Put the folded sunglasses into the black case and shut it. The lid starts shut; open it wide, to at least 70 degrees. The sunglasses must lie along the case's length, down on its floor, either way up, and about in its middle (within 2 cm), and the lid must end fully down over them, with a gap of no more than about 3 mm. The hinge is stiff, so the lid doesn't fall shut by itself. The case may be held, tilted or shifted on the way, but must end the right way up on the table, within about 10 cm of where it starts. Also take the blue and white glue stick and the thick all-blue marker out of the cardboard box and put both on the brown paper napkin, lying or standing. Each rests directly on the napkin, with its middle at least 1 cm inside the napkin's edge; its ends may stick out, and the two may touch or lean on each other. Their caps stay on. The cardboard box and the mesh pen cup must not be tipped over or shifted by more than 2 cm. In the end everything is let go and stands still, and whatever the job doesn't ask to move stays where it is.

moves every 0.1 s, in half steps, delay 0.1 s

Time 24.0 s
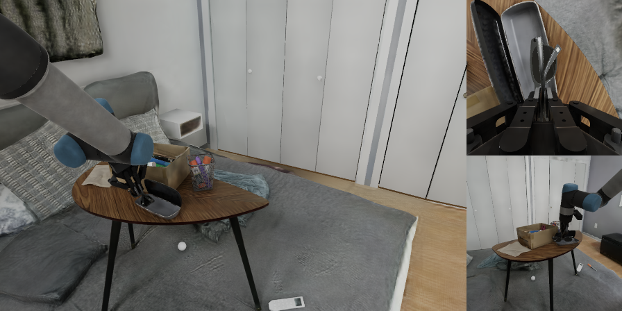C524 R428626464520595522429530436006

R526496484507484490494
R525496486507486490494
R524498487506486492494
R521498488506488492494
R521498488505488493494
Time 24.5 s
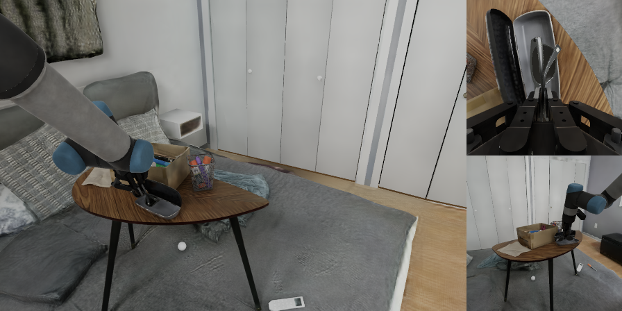C524 R431626463522594527436535432006

R518498488505490493494
R517498490503492495494
R516498492503492495494
R513500492502494497494
R513500492502494497494
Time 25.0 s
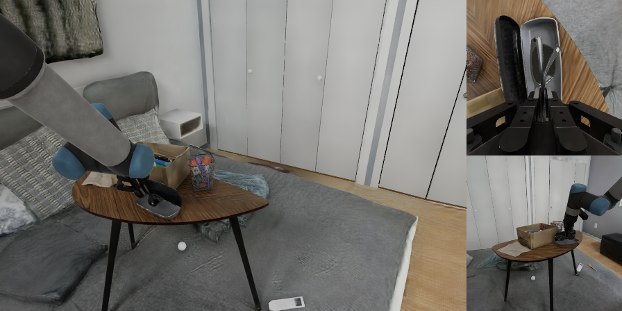C524 R433625462524592531441539429006

R512500494502494497494
R512500494502494497494
R510500493502496497494
R510500493502496497494
R510500493
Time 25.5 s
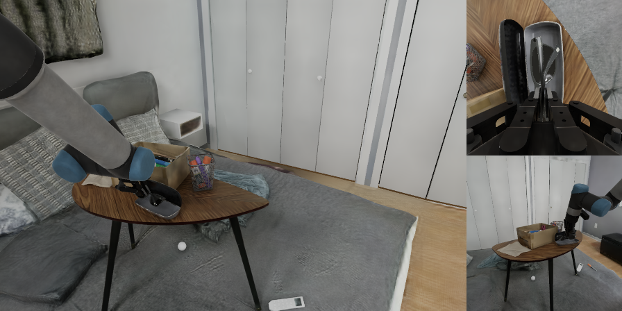C524 R434625461524591533444541428006

R510500493502496497494
R512500494
R512500494502494497494
R512500494502494497494
R510500493502494497494
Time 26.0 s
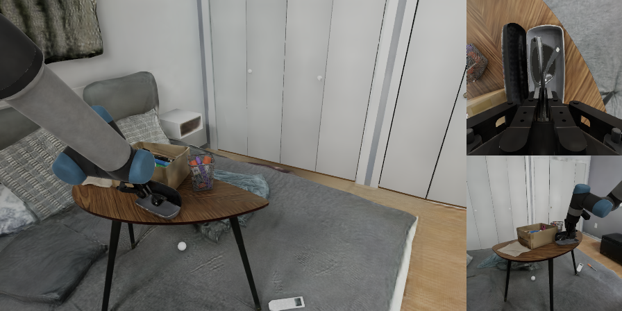C524 R435625460525591534447542427006

R509500494
R506500495
R505500496
R505500496
R504502498
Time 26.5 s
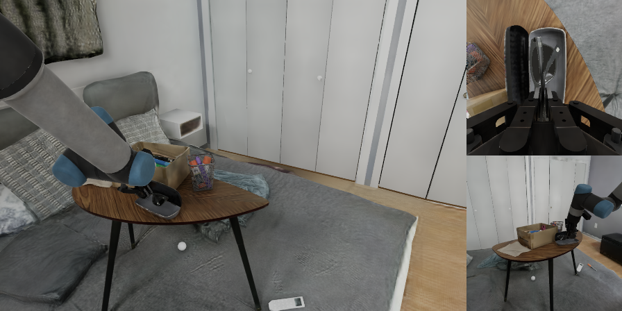C524 R436624460525590536449544426006

R504502498
hold
hold
hold
hold
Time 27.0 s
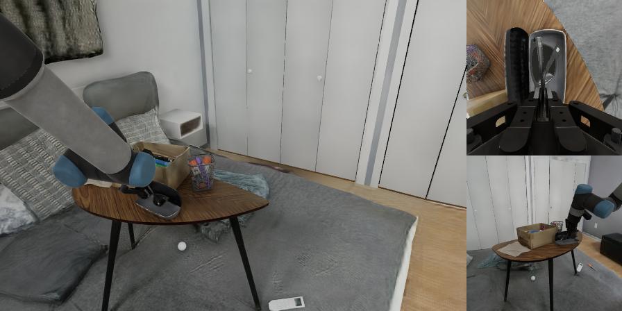C524 R437625459525590536449544426006

hold
R503510502496500502494
R507518505494498505494
R513528507490496507494
R516534509489496509494
R513540509490496507494
R511542508493498507494
R507538507495498504494
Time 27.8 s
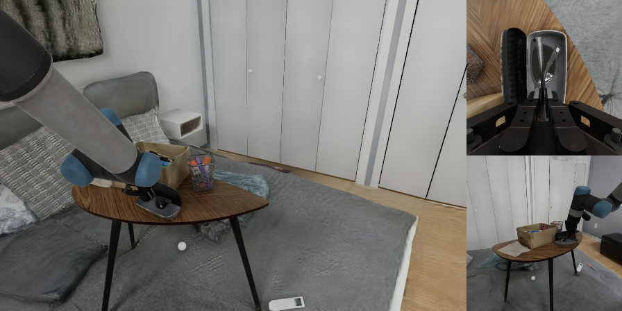C524 R438628460522592532448539424006

R505536506
R504528505
R502524504
R502516504
R502512504
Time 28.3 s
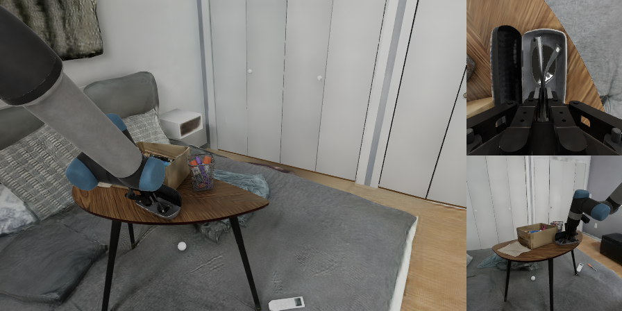C524 R439632461521593531448537423006

R500508503500500500514
R500506503500500500510
R500488500500500500510
R497470498500500500510
R498444499492500504500
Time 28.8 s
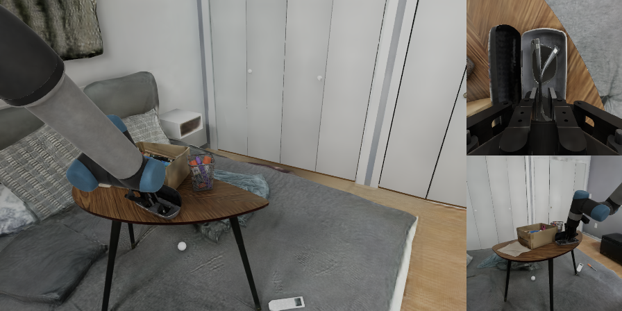C524 R439633461521593531448537423016

R500420500487500508500
R509404511481500513500
R518394523476502517500
R517416522480502515500
R513438517485502511500
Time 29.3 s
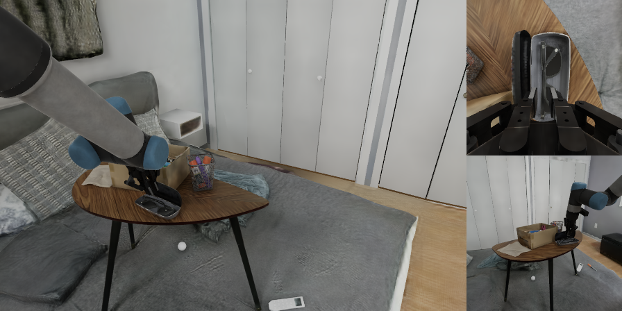C524 R440622462516596524447529420016

R507462510491500506500
R504478505
R502486504
R500490503
R500492503
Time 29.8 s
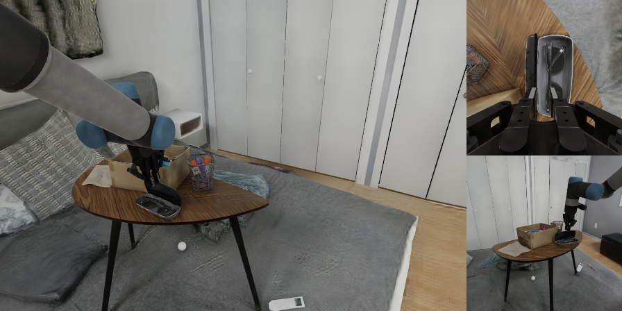C524 R441617463513597519446523419016

R500496500
hold
hold
hold
hold
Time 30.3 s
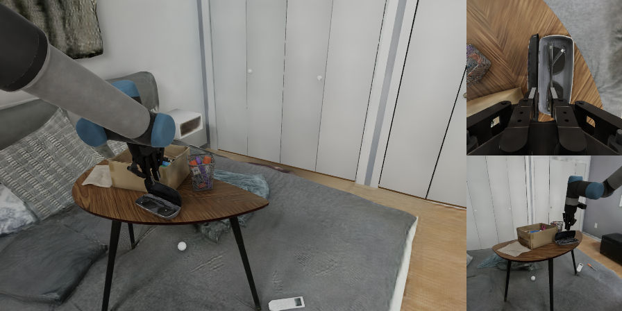C524 R441616464513597519446523419016

hold
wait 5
R506500509496500502500
R512502518494500505500
R517502527489500509500
R523502533485502511500
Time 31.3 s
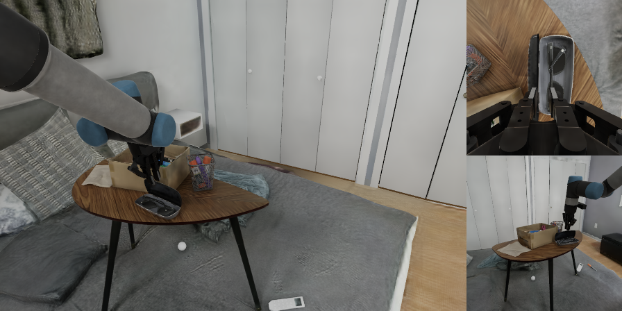C524 R441616464512598518446522419016

R526504536482502512500
R526504536482502512500
R528506537482500512500
R526508536481500513500
R526510536481500513500
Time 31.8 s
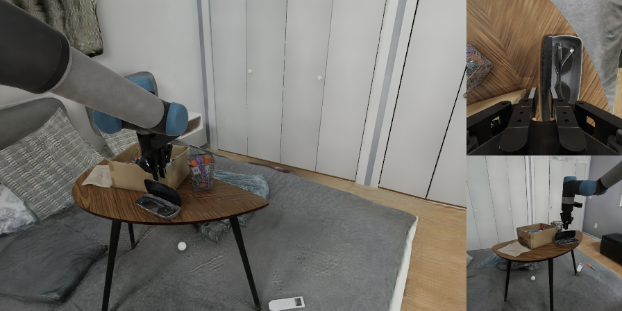C524 R445616469507599510444512418016

R526512536481500513500
R522522531485502511500
R517530524489502509500
R506532509494500505500
R496530495
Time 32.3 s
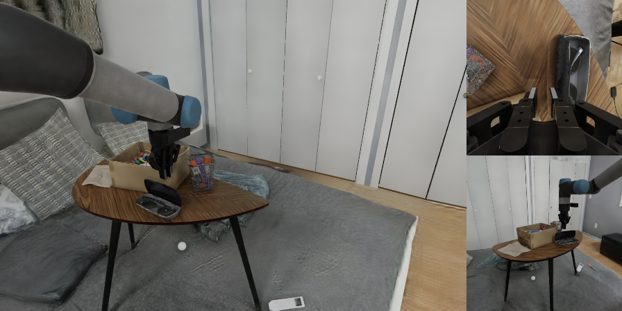C524 R448618474501600501443502418016

R487528483
R483526476
R479526470
R478522469
R480516476
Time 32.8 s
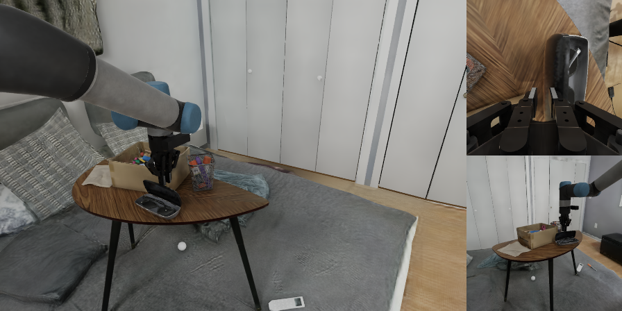C524 R447622471500600500444500417016

R481516479
R482516480
R483514483
R483516483
R484516484
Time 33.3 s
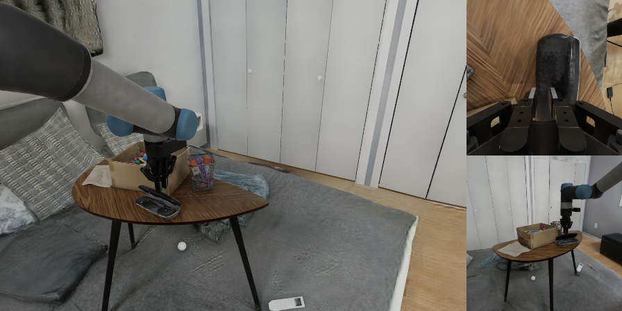C524 R445625468500600500444500417016

R483514486
R487514488
R487512491
R489512492
R489510492
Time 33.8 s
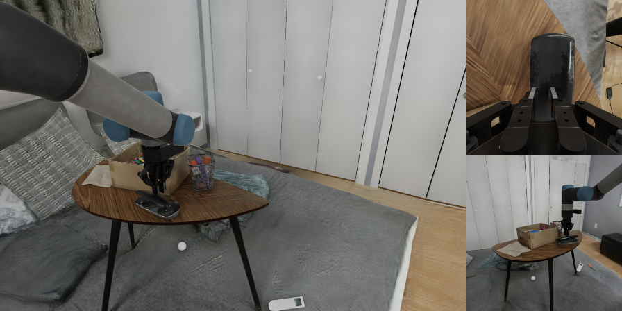C524 R443627466500600500444500417016

R490510493
R490510493
R492508494
R492506497
R492506497
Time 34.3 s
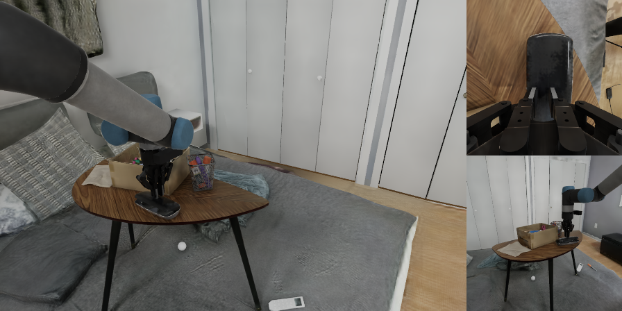C524 R442629464500600500444500417016

R494506498
R494506498
R494506498
R494506498
R493506500
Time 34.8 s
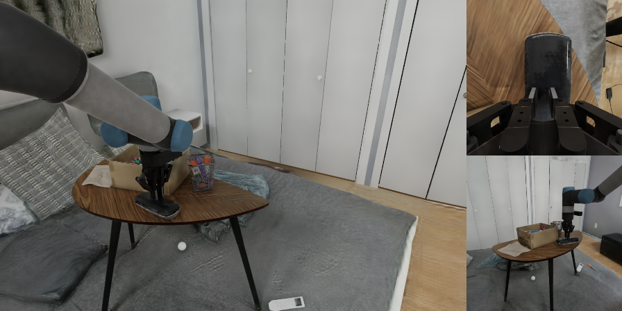C524 R442630464500600500444500417016

R493508500
R494508501
R496510499
R494510498
R494512498
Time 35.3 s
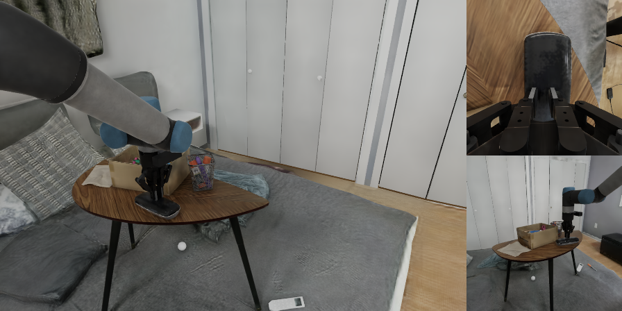C524 R442631464500600501444501417016

R494512498
R496510499
R496510499
R496508499
R496508499
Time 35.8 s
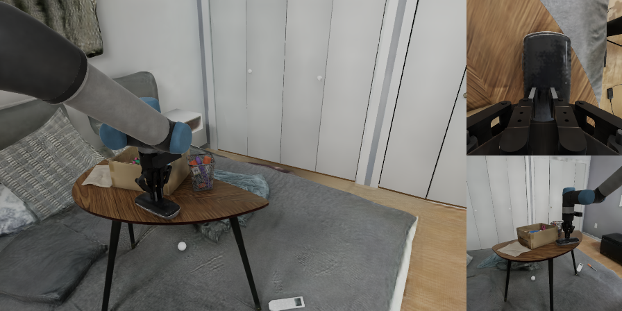C524 R442631463500600501444501417016

R496506499
R497504500
hold
hold
R499482502
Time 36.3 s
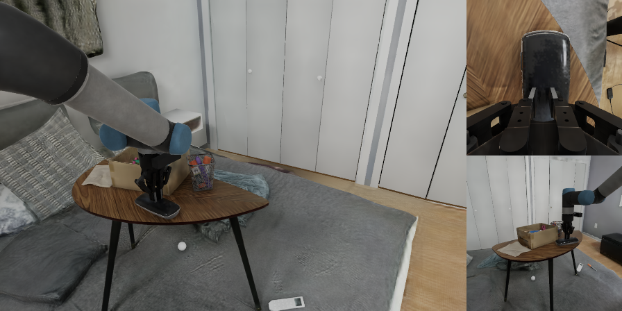C524 R441632464500600501444500417016

R498464503
R493432524498500499505
R488404548500500500505
R482380573500500500509
R479364591501500498509
R478368593501500498508
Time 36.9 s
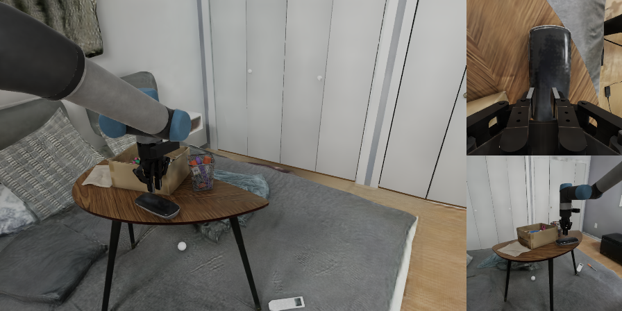C524 R440624468499600499444499417021

R479378588501500498507
R485410566
R491440543
R497464525
R501480513
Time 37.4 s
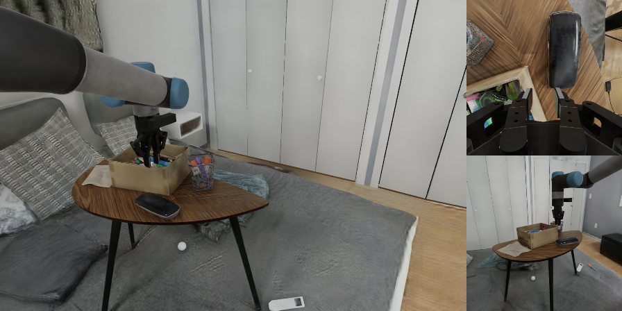C524 R437608479500600500444500417028

R503488507
R503490502
R502492501
R503494500
hold
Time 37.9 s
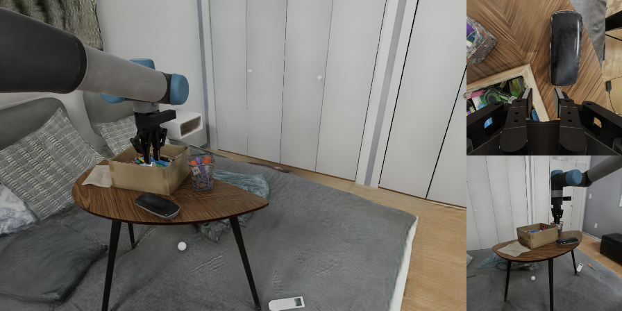C524 R437607481500600500444500417028

R500498510
R497502535502496504500
R492508573503488507500
R484518612505480511500
R477528643505474513500
R468538662507470515500
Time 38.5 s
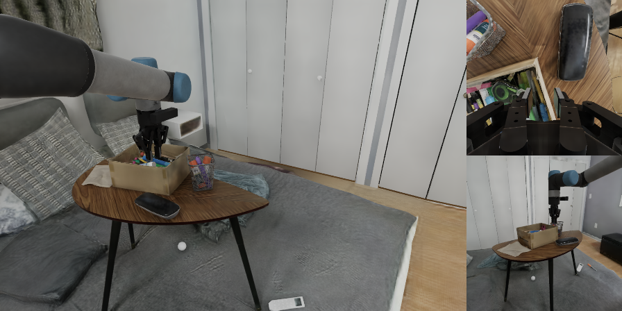C524 R436607488498600501447500415028

R461546664508468516500
R458550652508468516500
R460550629507472515500
R466542596505478511500
R476532561504484508500
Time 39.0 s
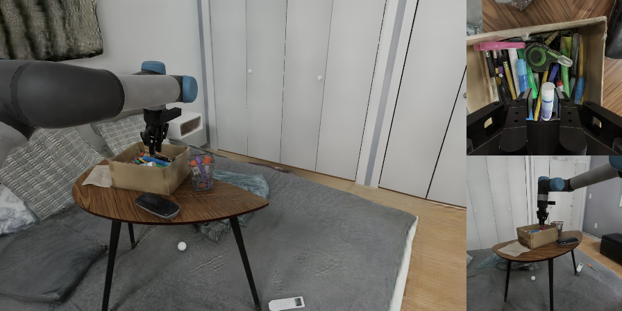C524 R431612511490599504461500408028

R483522534502490504500
R490514517500494503500
R494510508
R495508504
R497508500
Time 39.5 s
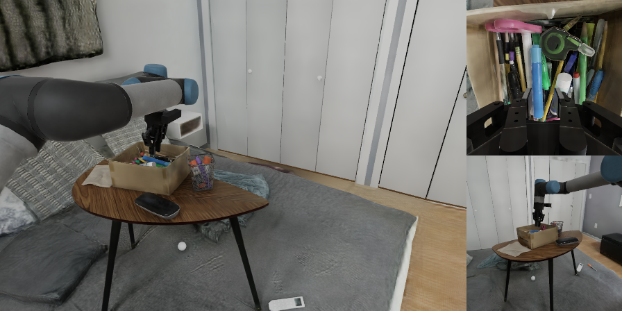C524 R429615517488599505466500406028

R497506500
R498504499
hold
hold
hold
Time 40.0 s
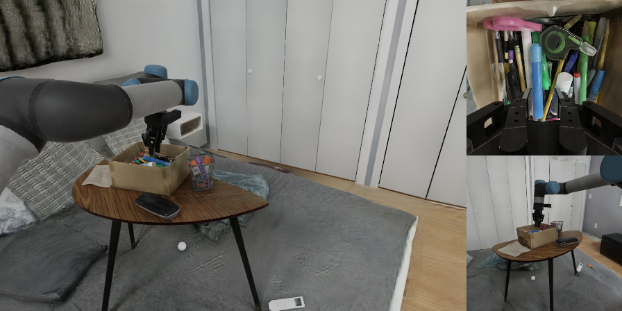C524 R429616517487599504466500406028

R499510504
R499520509500498500500
R498526513500496500500
R499530519500494500500
R498530516
R498530513
R499526509
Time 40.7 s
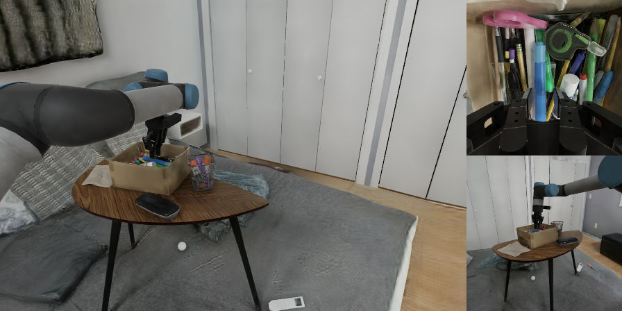C524 R428620519487599504468499405028

R498522506
R498518506
R498516503
R498514503
R499512502
